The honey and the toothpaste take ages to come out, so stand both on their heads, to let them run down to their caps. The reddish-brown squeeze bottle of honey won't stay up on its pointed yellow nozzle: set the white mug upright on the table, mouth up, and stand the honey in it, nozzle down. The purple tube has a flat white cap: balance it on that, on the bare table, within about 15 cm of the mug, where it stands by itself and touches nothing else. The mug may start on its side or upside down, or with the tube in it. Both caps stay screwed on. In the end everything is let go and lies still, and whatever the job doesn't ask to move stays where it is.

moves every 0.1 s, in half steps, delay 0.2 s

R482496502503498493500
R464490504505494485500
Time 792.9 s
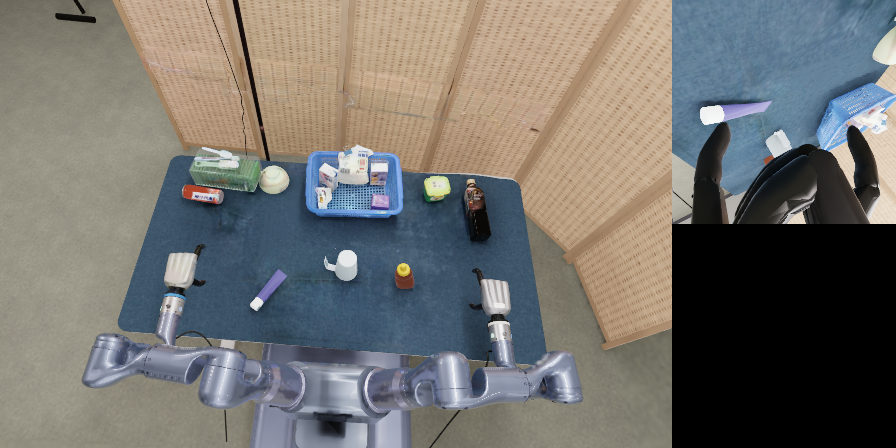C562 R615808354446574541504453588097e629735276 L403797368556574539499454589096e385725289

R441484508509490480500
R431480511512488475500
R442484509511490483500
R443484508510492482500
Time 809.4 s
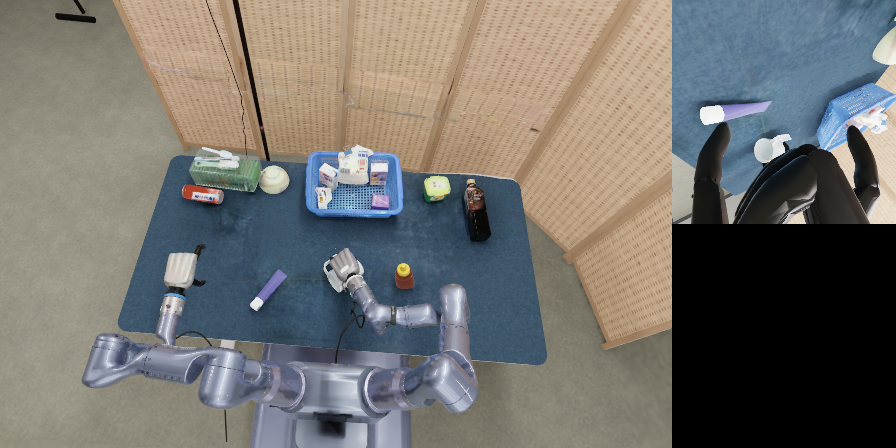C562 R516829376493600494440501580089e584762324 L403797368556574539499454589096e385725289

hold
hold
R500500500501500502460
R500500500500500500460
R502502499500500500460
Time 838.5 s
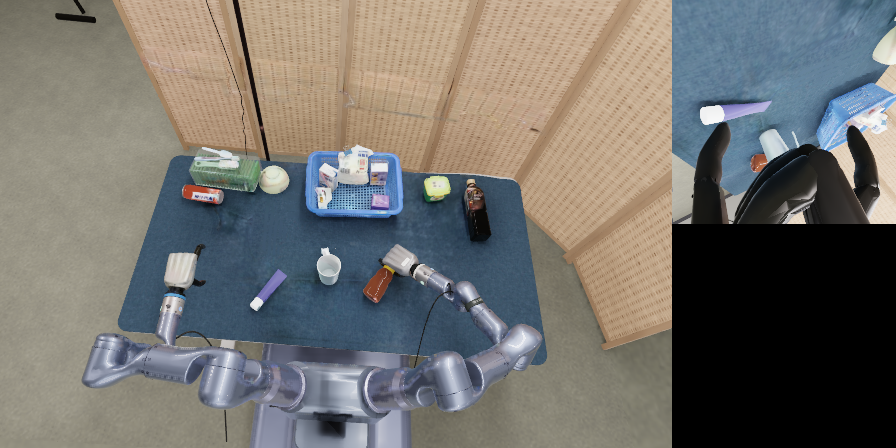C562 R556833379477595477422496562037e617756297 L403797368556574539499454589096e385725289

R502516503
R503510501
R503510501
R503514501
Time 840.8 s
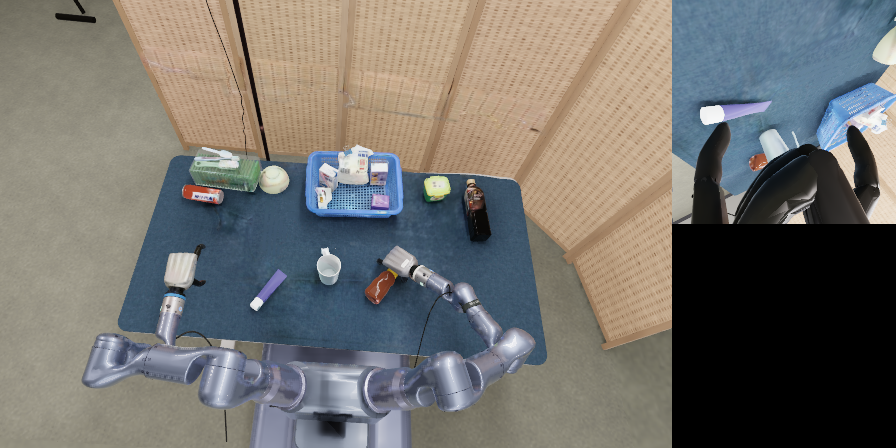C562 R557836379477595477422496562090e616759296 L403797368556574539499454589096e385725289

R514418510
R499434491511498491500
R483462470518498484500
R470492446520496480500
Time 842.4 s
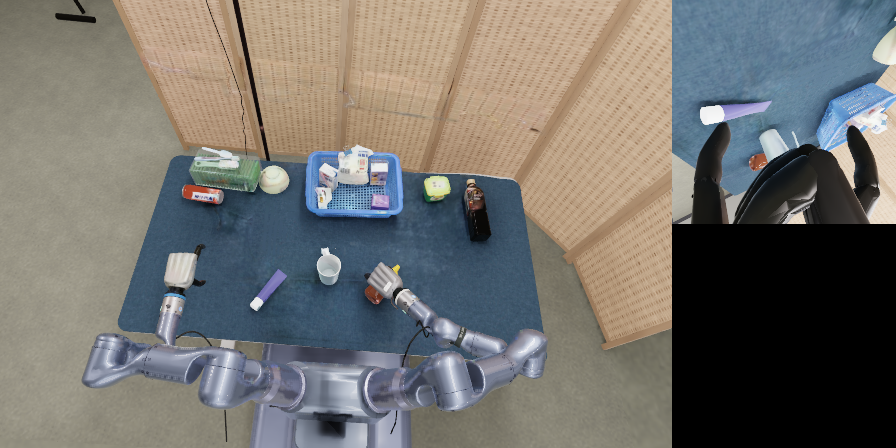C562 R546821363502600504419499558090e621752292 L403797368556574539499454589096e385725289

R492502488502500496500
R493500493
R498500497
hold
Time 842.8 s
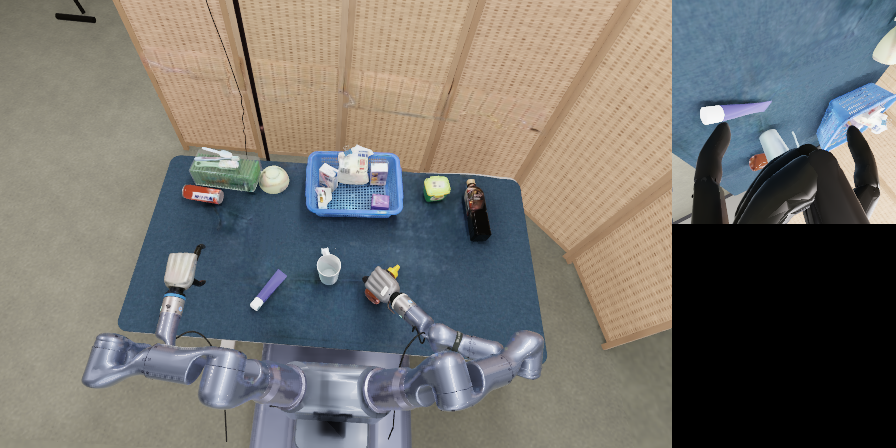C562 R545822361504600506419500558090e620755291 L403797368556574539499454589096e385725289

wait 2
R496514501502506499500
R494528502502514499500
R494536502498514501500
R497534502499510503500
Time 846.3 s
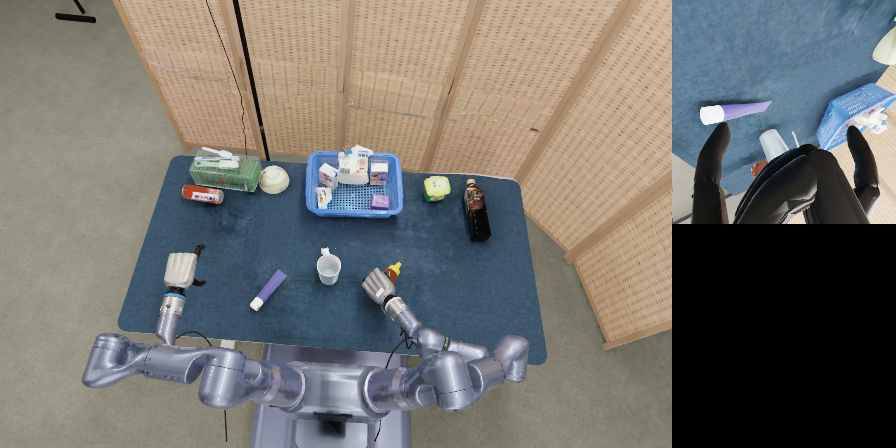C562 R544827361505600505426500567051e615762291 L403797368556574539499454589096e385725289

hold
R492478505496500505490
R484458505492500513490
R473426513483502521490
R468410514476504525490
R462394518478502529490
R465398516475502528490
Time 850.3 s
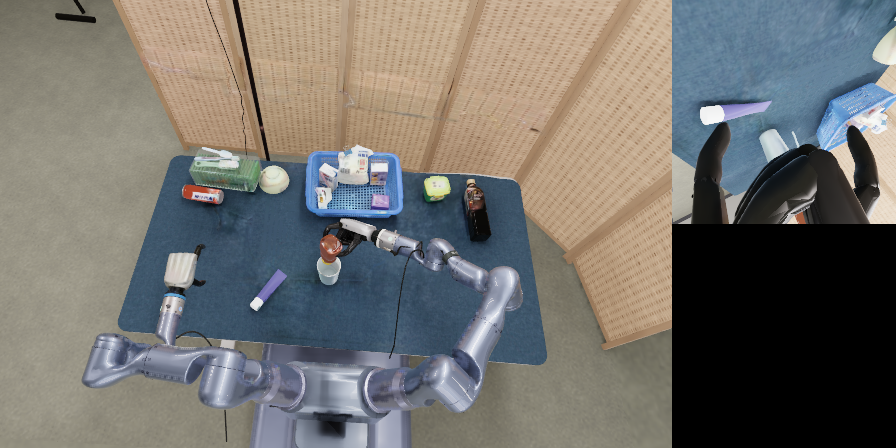C562 R502780376419509442441498581051e604728325 L403797368556574539499454589096e385725289

R499540498503500493490
R501564497501500494490
R499572498
R499554496
R499550496
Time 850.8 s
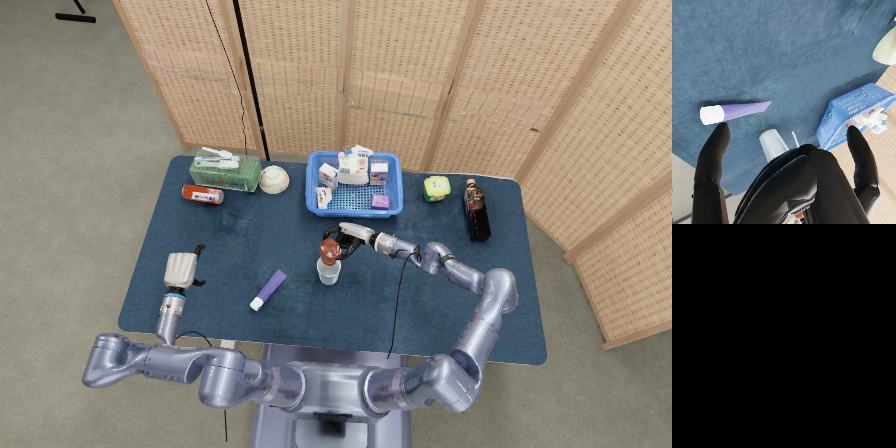C562 R502788376419512442441498581051e603733325 L403797368556574539499454589096e385725289

R499552498
R499558496
R499544496
R499534496
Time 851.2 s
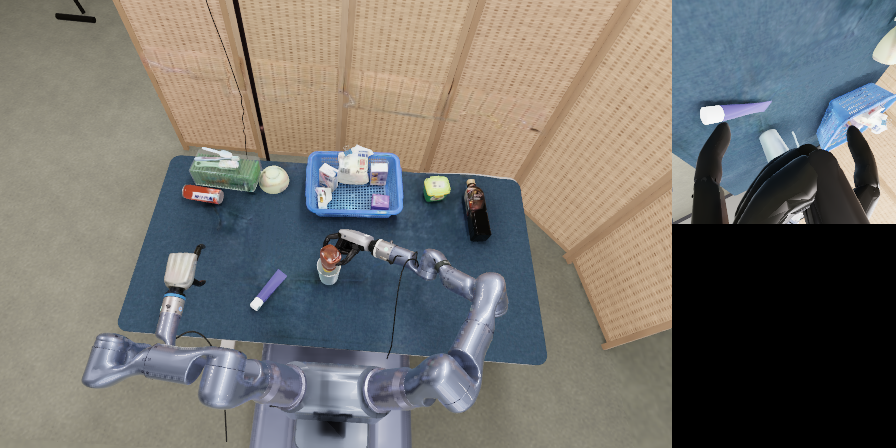C562 R502799376419512442442498581051e601742325 L403797368556574539499454589096e385725289

R501530497
R498524497
R499520496
R499516496
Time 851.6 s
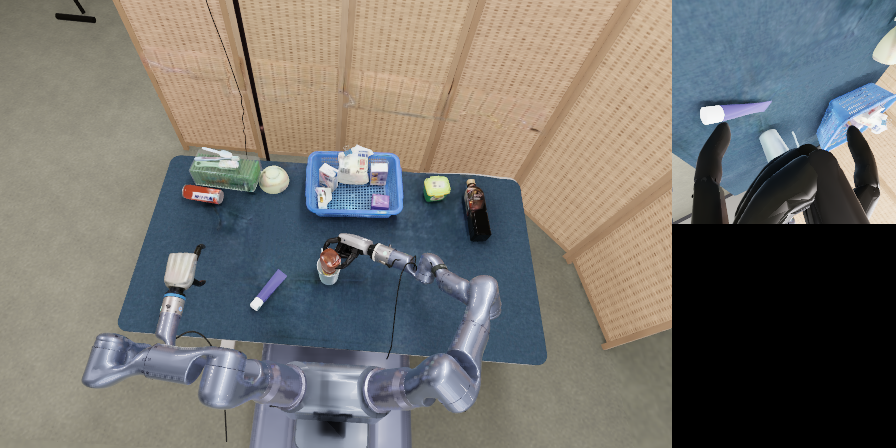C562 R502806376419512442442498581051e599747325 L403797368556574539499454589096e385725289

R501514497
R501514497
R501516497
R499514496
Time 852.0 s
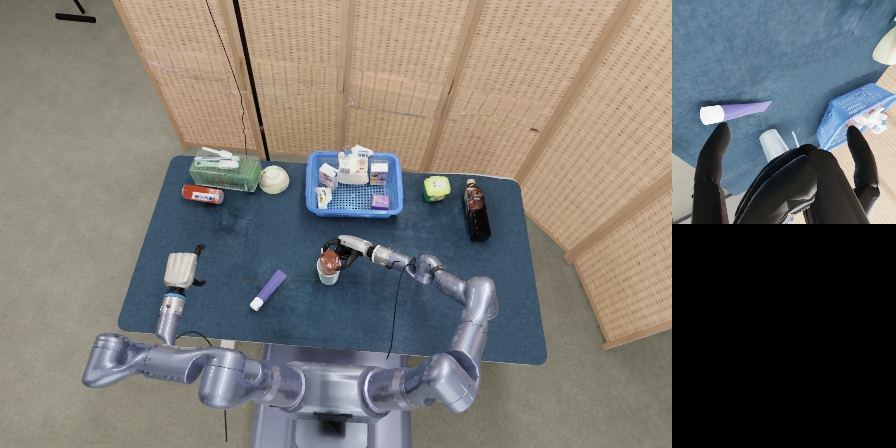C562 R502808376419512442442498581051e598749325 L403797368556574539499454589096e385725289

R499508496
R501504497
hold
R499504498e504508495
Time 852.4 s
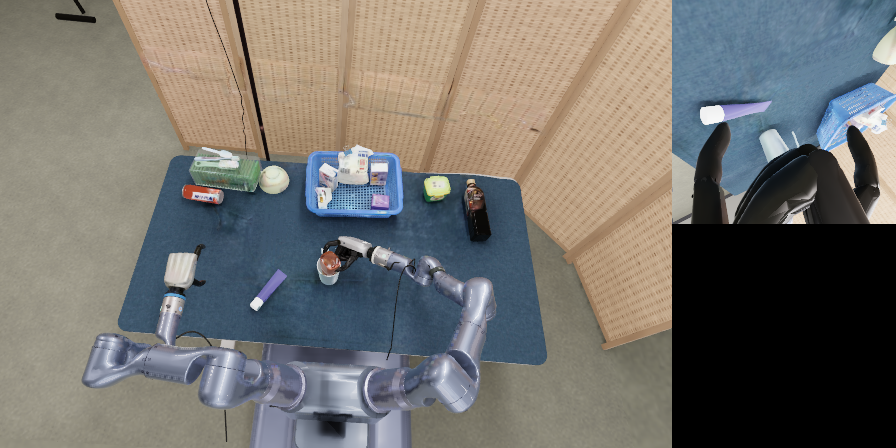C562 R502810376419512442442498581051e597750325 L403797368556574539499454589096e385725289

Re504508495
hold
hold
hold
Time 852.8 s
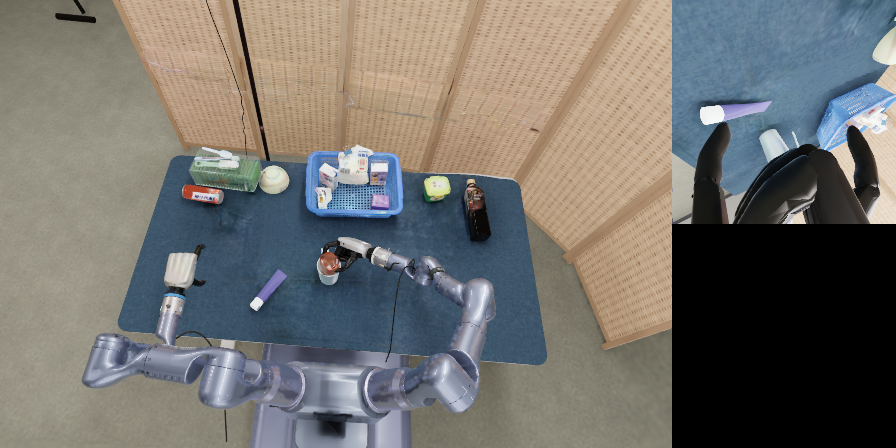C562 R502810375420512442441498581051e597751324 L403797368556574539499454589096e385725289

hold
hold
hold
hold
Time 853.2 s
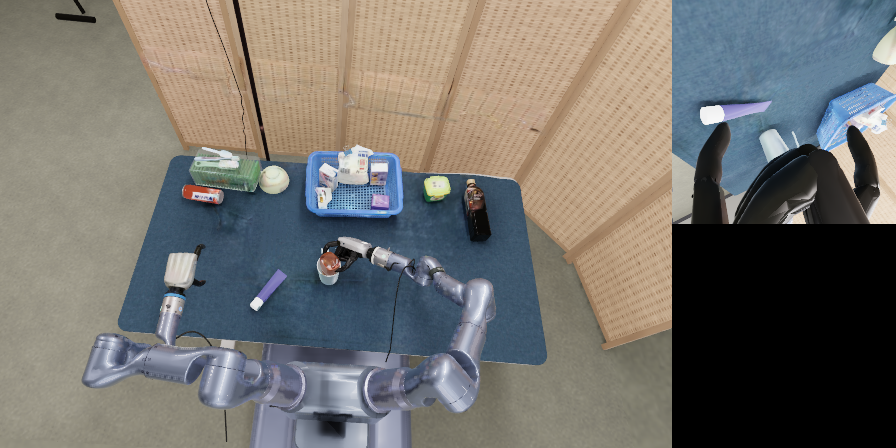C562 R502810376420512442441498581051e597751324 L403797368556574539499454589096e385725289

hold
R500500500500500500540 L500500500500500500477
R500500500500500500540 L500500500500500500477
R500500500500500500539 L500500500500500500491
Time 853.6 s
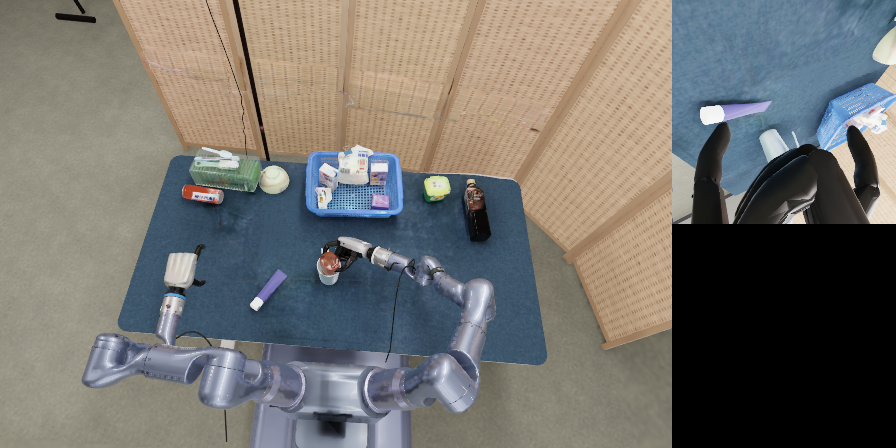C562 R502810376420512442441498581052e597751324 L403797368556574539499454589084e385725289

R502502499499500498517
R502502499499500498509
hold
hold
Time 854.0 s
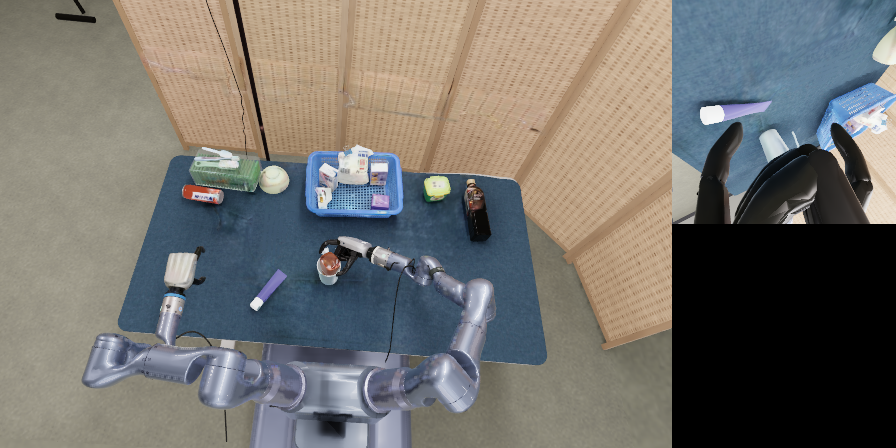C562 R502810376419512442441498581089e597750324 L403797368556574539499454589073e385725290

hold
R517490511 L509506503494494502500
R530478521 L517510508491488504500
R547468529 L531512511487484502500
R554464527 L532514513483482504500
R558466527 L538514514482482502500
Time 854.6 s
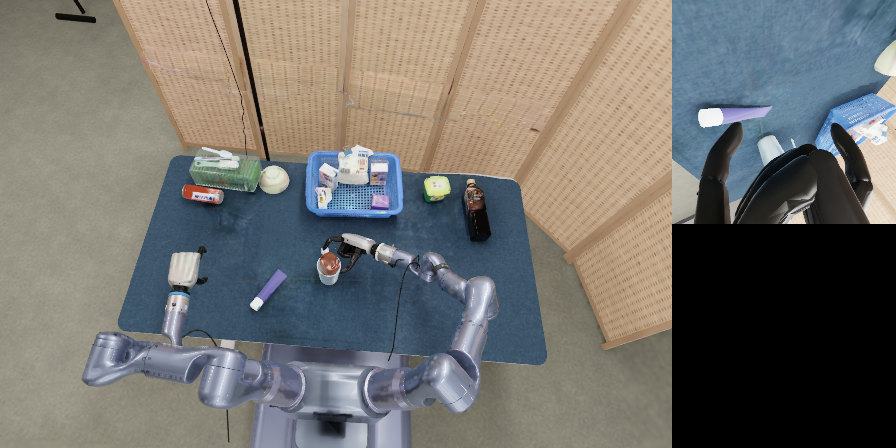C562 R506807378419511442442499581089e598747325 L404799369551577538495458591073e386724291

R560466516 L538514514484482501500
R564468506 L539516513484482501500
R567468504 L539514515484482501500
R563474502 L545516518482478502500
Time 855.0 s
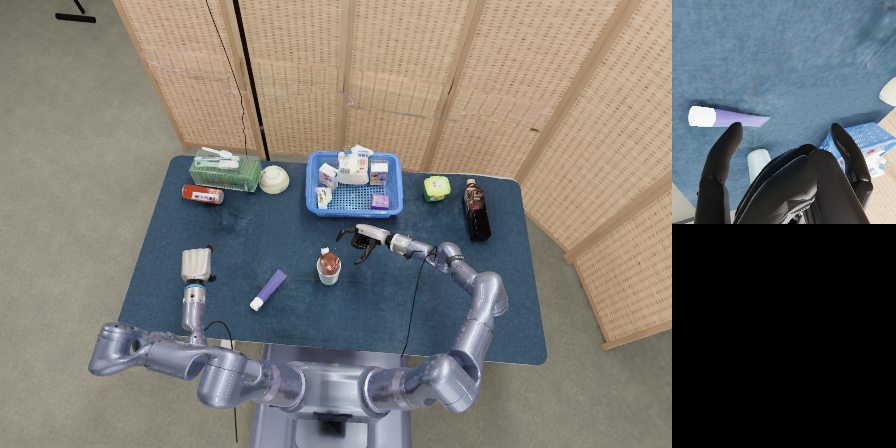C562 R518800382419511442441499581089e601740325 L409802371541584534484469594073e387726297

R555476500 L551520519479474504500
R531488499 L559524521476474504500
R512498500 L557524522477472505500
Re506506494 L554522513478472507500
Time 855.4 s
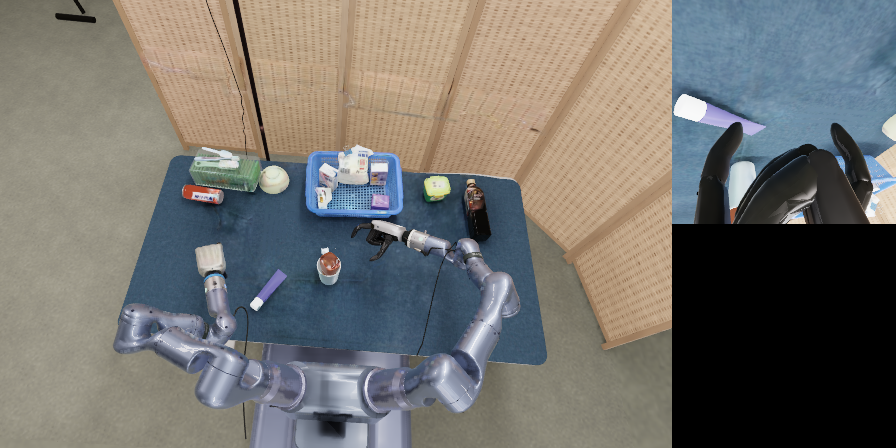C562 R529794383419512442442499581089e605735323 L416807374531591527469483594073e394734310

L552524502478472507500
L548524486477472508500
L546526472474470507500
L546526465474470507500
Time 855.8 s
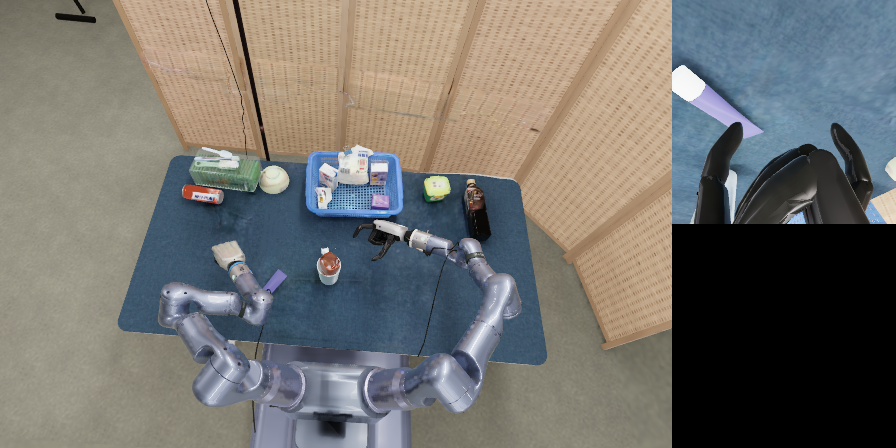C562 R529794383419512442441499581089e606736323 L427813374519597514449497586073e413744326

L545526466477472508500
L544526464475472509500
L540524467477474508500
L529516479486482504500e561496517
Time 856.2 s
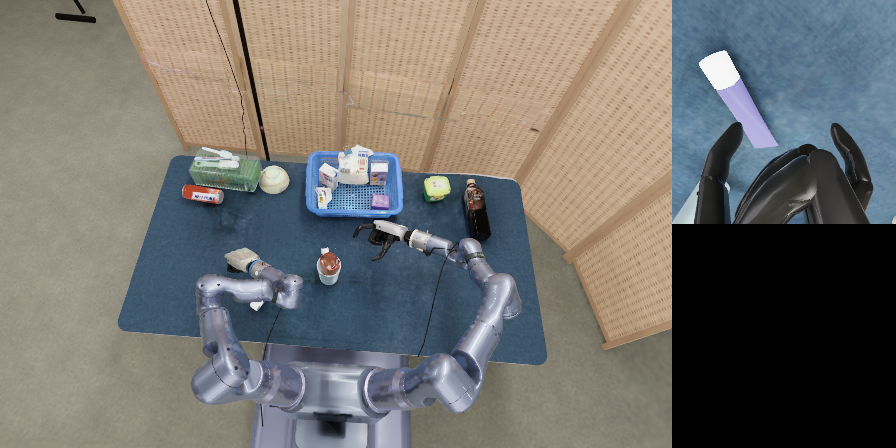C562 R529794383420512442441499581090e606736323 L434817368513599501435507575073e428750332

L522514483489486505500e551488517
L516510485488486508500
L519512485489488505500
L517510486489490502500
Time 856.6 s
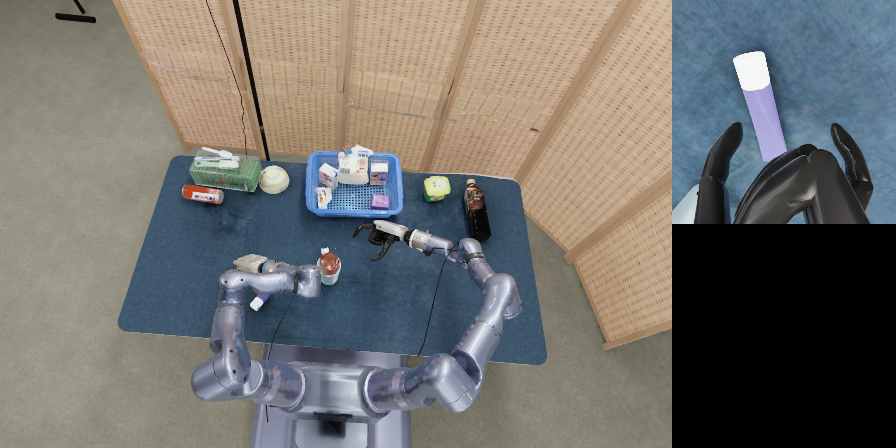C562 R529794383420512442441499581090e606736322 L440821363508599491424512563073e442750336

L514508489492492503500e534488509
L513508491494492502500e533484510
L509504496495494503500
L508504495495494503500
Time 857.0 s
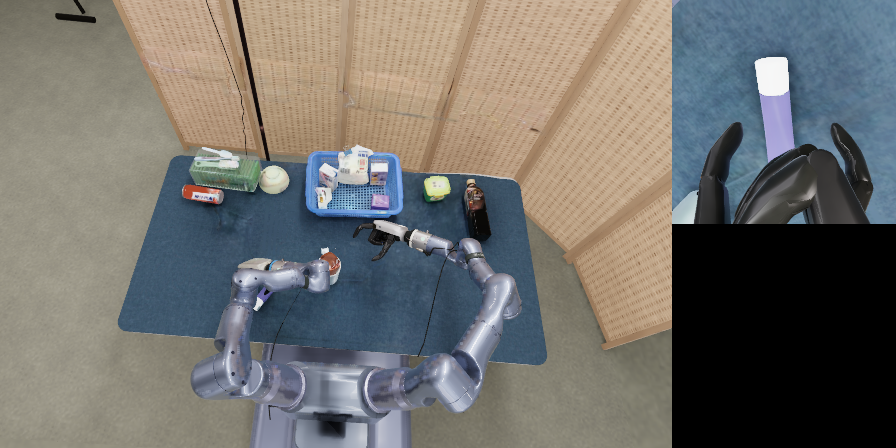C562 R529794383420512442441499581090e606736322 L442823360508599485420515558073e448750336

L511508491494494502500
L508506495496494501500
L505502497e515488505
Le508486505
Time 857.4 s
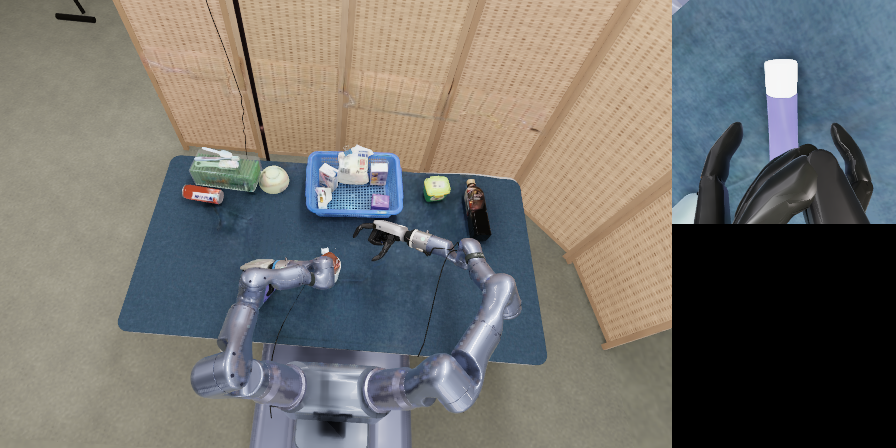C562 R529794383420512442441499581090e606736322 L444824359506598482417515554073e453749337

hold
hold
hold
hold
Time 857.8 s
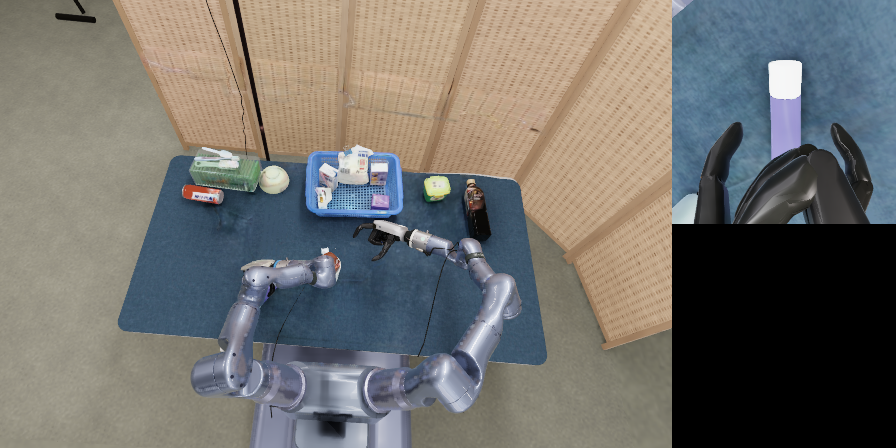C562 R529794383420512442441499581090e606736322 L444824359506598482417515553073e455748337

hold
L501514497
L502528496
L503534493
L503532493
L501526494
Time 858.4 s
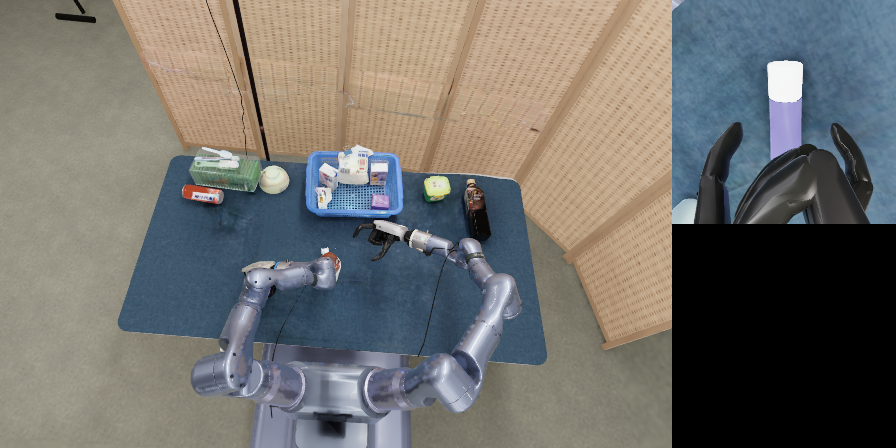C562 R529794383420512442441499581090e606736322 L445827358507598482417516553073e456749336

L502522496500502500500e513498498
L501516497e514494500
L498508501
L498508501
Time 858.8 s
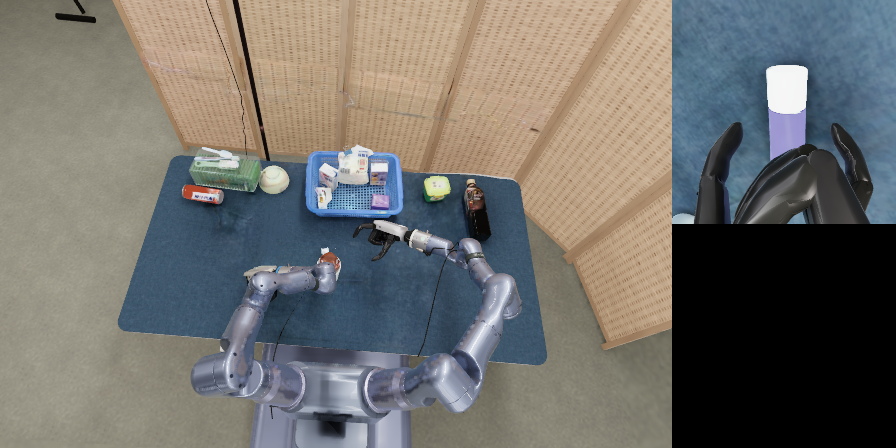C562 R529794383420512442441499581090e606736322 L445833357507598481417516553073e458751335

L501512497
L502516496
L501512497
L500506500
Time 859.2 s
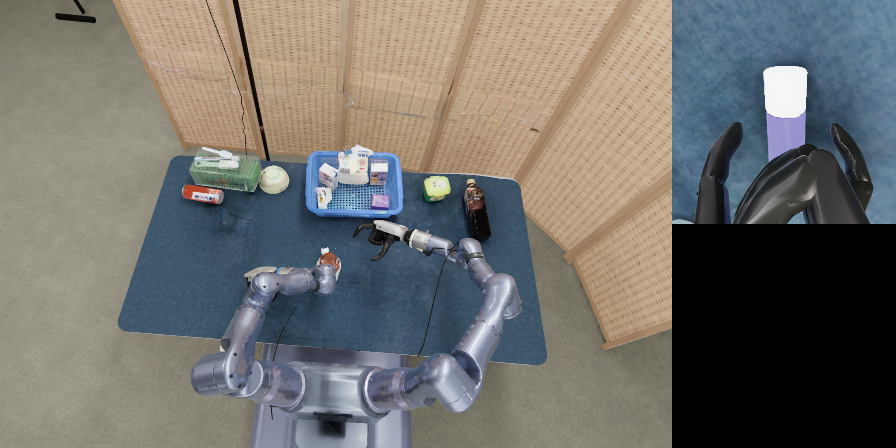C562 R529794383420512442441499581090e606736322 L445835357507598481417516553073e459751334

hold
hold
hold
hold
